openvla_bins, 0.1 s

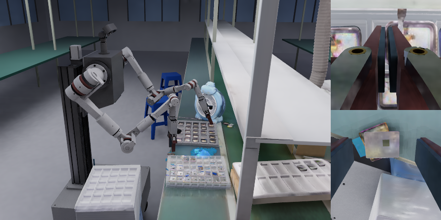R 40 228 1793, 0 94 35, 24 34 -91, 51. L 328 86 2140, 41 87 27, -10 34 -93, 3. Camera 866, 0 -94 -34

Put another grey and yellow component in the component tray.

128 129 127 128 130 127 170 128 128 128 128 128 129 0
